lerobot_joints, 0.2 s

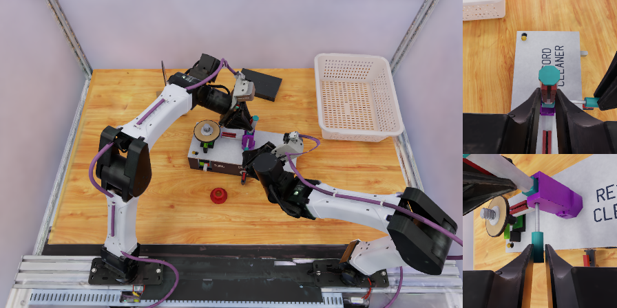R joints 56 80 40 13 40 66, 295 -28 165, 91 20 -35, -11 -70 -70, 12. L joints -27 118 106 -45 60 52, 367 -30 206, -15 -90 -41, -99 16 2, 16. Camera -171 17 974, 50 1 -87, 1 -100 0
{"right_j1.pos": 55.5, "right_j2.pos": 79.6, "right_j3.pos": 39.8, "right_j4.pos": 13.2, "right_j5.pos": 39.6, "right_j6.pos": 66.1, "right_grip.pos": 15, "left_j1.pos": -26.9, "left_j2.pos": 117.9, "left_j3.pos": 105.8, "left_j4.pos": -44.7, "left_j5.pos": 60.5, "left_j6.pos": 52.3, "left_grip.pos": 18}

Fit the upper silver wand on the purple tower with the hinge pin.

{"right_j1.pos": 54.1, "right_j2.pos": 79.7, "right_j3.pos": 39.6, "right_j4.pos": 14.5, "right_j5.pos": 37.5, "right_j6.pos": 65.1, "right_grip.pos": 0, "left_j1.pos": -26.9, "left_j2.pos": 117.9, "left_j3.pos": 105.8, "left_j4.pos": -44.7, "left_j5.pos": 60.5, "left_j6.pos": 52.3, "left_grip.pos": 0}
